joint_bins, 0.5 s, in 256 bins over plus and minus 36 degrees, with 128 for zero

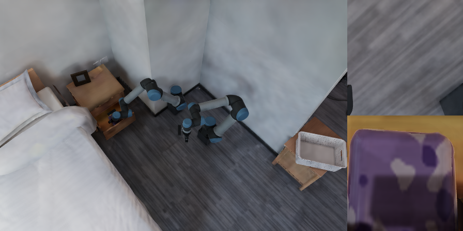R joints -204 -50 92 -141 -113 67, 656 -495 176, -2 -42 -91, -100 4 0, 85. L joints -204 -117 116 -88 -90 18, 322 251 457, -1 0 -100, -67 -74 1, 85. Camera 1203 1055 2947, -33 -37 -87, -75 66 0

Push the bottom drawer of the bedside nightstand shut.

141 104 124 160 121 140 255 128 128 128 128 128 128 255
